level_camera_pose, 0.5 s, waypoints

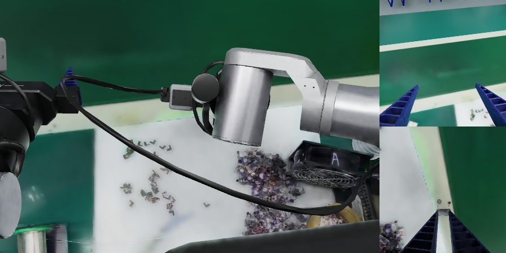R 71 855 279, -7 96 28, 6 -28 96, 21. L -230 657 259, 4 60 80, 100 -3 -3, 103. Camera 906, 0 97 26, 100 0 0
R518714320493596528506472596021 L442664315504560580600497497103

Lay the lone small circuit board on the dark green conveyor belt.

R519716337490593535498465594000
